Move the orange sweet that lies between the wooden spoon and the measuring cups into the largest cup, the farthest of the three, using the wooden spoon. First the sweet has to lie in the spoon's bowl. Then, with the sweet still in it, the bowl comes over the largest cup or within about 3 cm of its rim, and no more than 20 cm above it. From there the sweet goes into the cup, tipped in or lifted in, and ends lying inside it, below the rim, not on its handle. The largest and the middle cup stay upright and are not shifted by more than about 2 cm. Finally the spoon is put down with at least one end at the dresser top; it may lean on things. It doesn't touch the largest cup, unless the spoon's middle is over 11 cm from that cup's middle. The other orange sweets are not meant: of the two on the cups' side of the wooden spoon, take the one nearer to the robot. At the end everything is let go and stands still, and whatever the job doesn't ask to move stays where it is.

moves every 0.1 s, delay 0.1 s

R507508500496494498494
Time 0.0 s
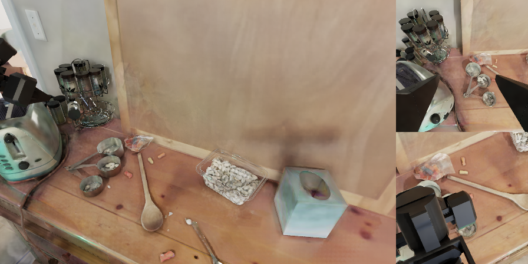C535 R403561377531564570590503458087

R515516500492488496495
R526527500486480493492
R531534501483475492492
R535538500481473491488
R536538499481472491493
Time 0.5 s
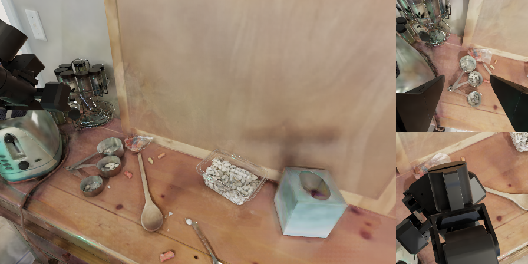C535 R416574377516578561599487492066

R537538499481472491487
R538538499481472492494
R537537499481472491487
R538538498482472490495
R538538499483472488487
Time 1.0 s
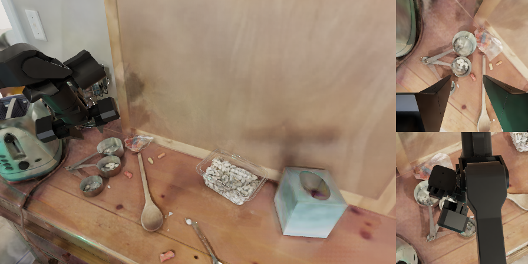C535 R434594377503593537587479545039

R538539500484472487495
R530538502484475489494
R520537505485478491500
R512528507489485494500
R506520506492490496500
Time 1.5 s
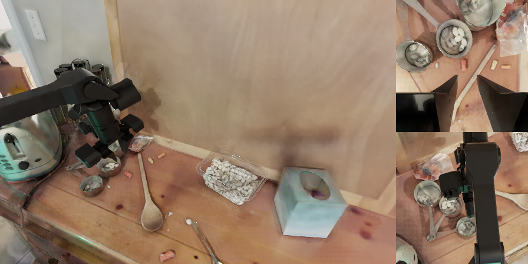C535 R446613378508599515557483580032

R502508504497495498500
R501503501
hold
hold
hold
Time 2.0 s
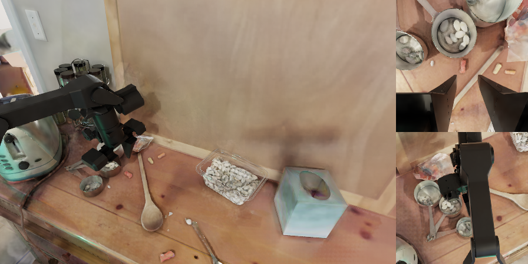C535 R447616378509599512554485583032

hold
R500513501500502504500
R502525502501505507500
R502529502501505508500
R502527501500505507500
R502519501500503504500
R502516501
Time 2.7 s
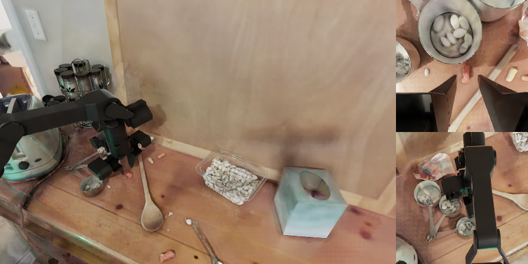C535 R448627379499599512561491579032

R501509501
R500503500
hold
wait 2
R500500500500500500494
R499501501500500500494
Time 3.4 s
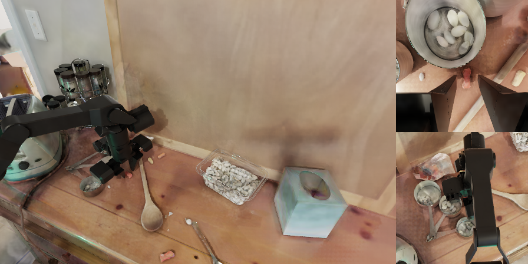C535 R448630379499599512561491578026

R499500501500499500488
R500500500500500500488
R501500500500500500490
R500500500500500500493
R500500499500500500494
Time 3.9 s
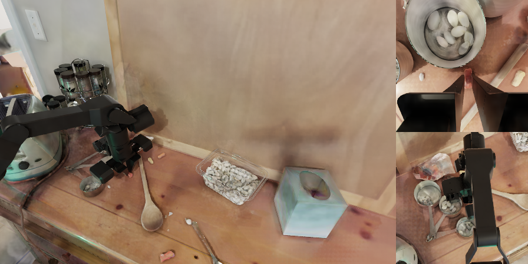C535 R448630379499599512561491578008

R500500500500500500495
R500500500500500500495
R500500500500500500495
R500489499501500499504
R501477498502501498500
R506476489502504499500
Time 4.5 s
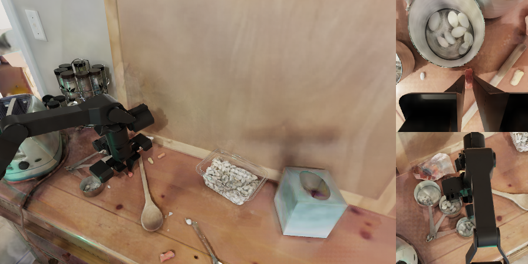C535 R448626379500599513561489578008

R511480482501507499500
R520490467499512501500
R527496457499517502500
R530499450499519502500
R531500450499519501500
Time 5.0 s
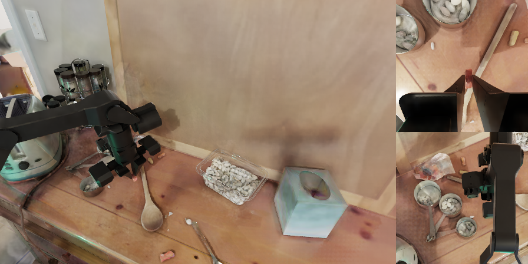C535 R459620362502599513578490562008

R530499452500518500500
R529499453501518498500
R523501462501515499500
R518501470500512500500
R511507484500509500500
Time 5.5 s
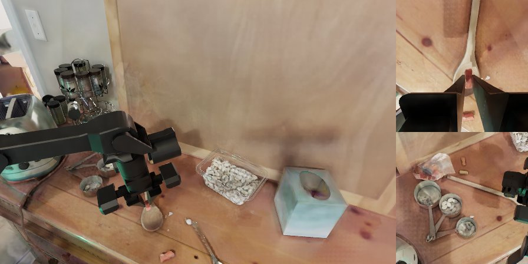C535 R472620341507599512592489539008

R505515494500508500500
R501517499500504500500
R501514500
R501506500
hold
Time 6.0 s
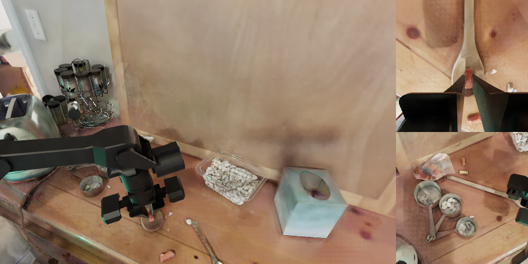C535 R474627340507599512594489532008

hold
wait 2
R500500500500500501515
R500500500500500500515
R500500500500500500510
hold
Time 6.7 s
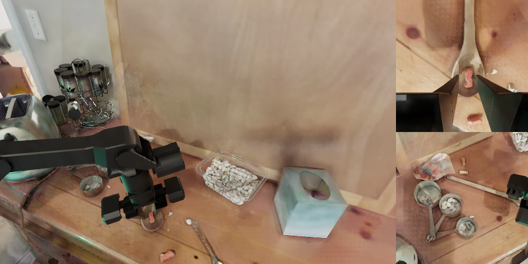C535 R474627340507599512594489532021

hold
hold
hold
R498491503501500501500
R497481505503500501500
R493482519511499502506
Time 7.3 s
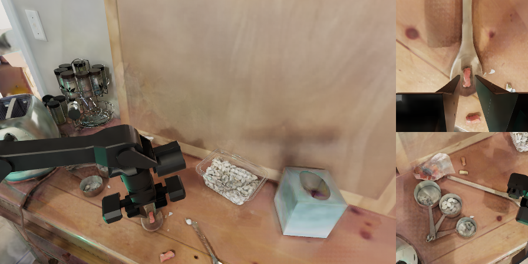C535 R473623340506599513594490532021

R488491533518498504506
R488501538519498505505
R489505535517498504500
R494513524510499502500
R498518515504500501500
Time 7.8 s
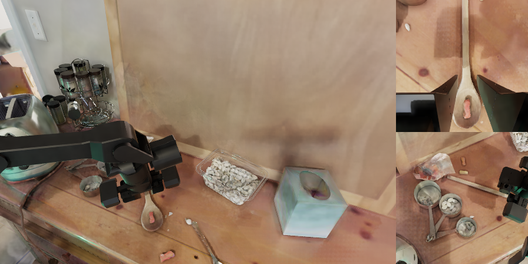C535 R468623356499592540594487531029

R501517508
R501513506
R501506503
hold
hold
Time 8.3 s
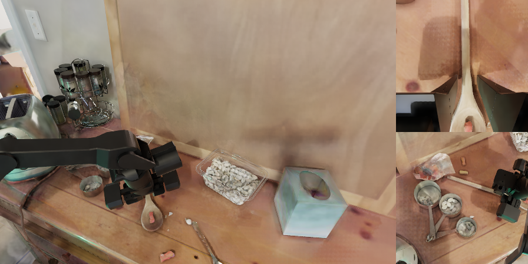C535 R469629358500592540594487531029

hold
R499499501500499500471
R500500501500500500471
R500500500500500499485
R500500500500500500489
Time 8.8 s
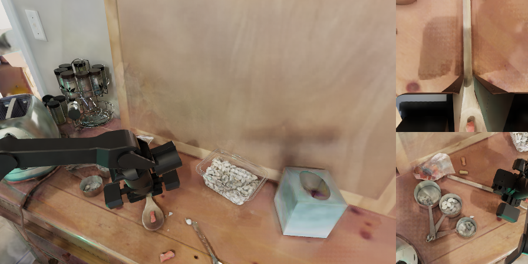C535 R468629358500592540594487531012

R500500500500500500489
R500499500500500500489
R500488499
R500477499
R498469499
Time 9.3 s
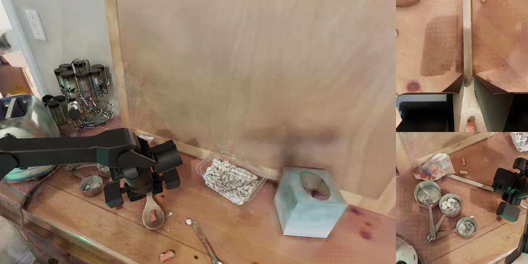C535 R468625358499592539594487531012

R496467499500502500490
R493474499502508500490
R490483498503514502490
R485493500504521503490
R481498502506525503490
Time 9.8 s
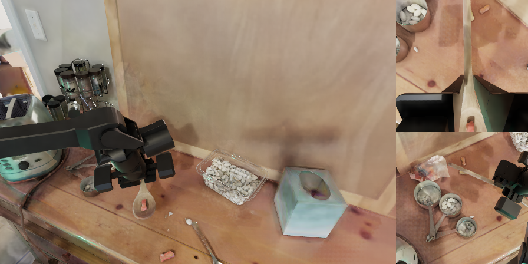C535 R465613357505591542598488513012

R478501505506528503490
R478502508507529504490
R480500512507529503490
R480500515507529503490
R481500518506529503490
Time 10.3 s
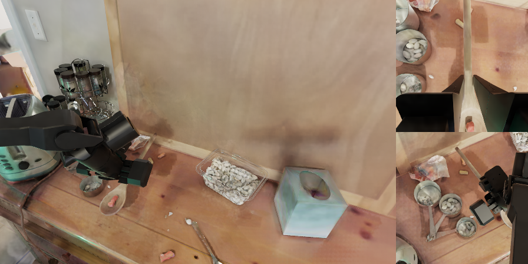C535 R454614362523587544593494463012

R482500521506529504490
R485498525507529504490
R486498526507529504490
R489497529507529504490
R491496531507529504490
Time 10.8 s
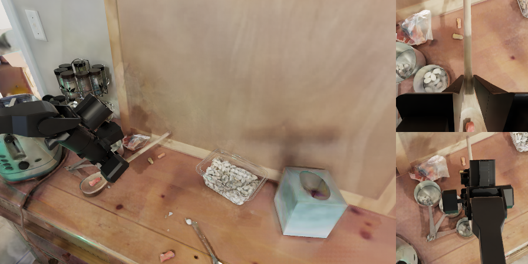C535 R447613374539584537563504423012

R495495533507529503490
R496495534506529504490
R500494535506528504490
R503493535506527504490
R504494530505524503490
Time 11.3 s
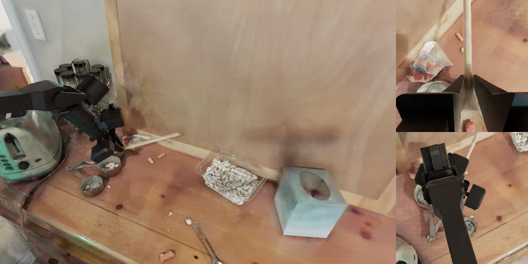C535 R446611391550584523519515403012

R505495526504520502490
R505497517502514502490
R504498512501509501490
R502499505501504501490
R500499502
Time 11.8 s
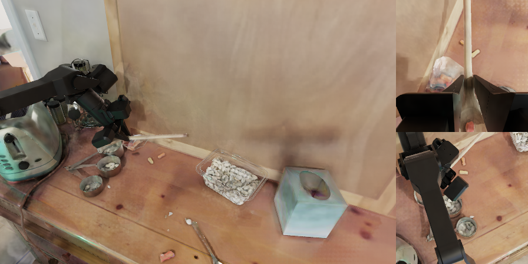C535 R448609399552584514496519402012

hold
hold
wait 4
R505499506504500497490
R509496511508500494490
R512494517512499491490
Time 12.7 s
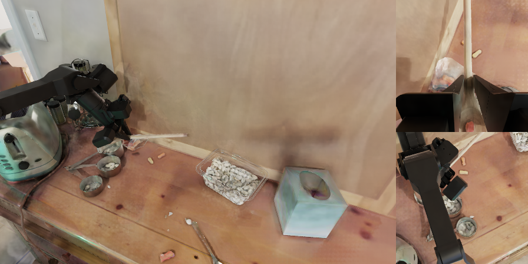C535 R449609401555582519496525403012

R514493518514499489490
R508490513517499488490
R503489506518499487490
R498488499519499486490
R496488495519498486490
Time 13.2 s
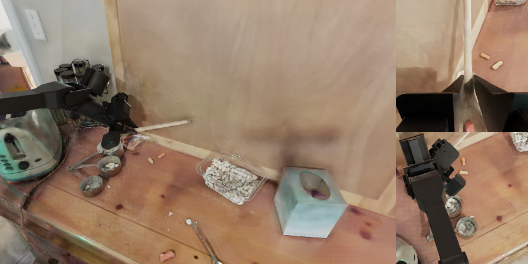C535 R452605405569560540506551414012

R494490493518498486490
R494490492518499486490
R494490493517499488490
R494492493516499489490
R496495494511499492490
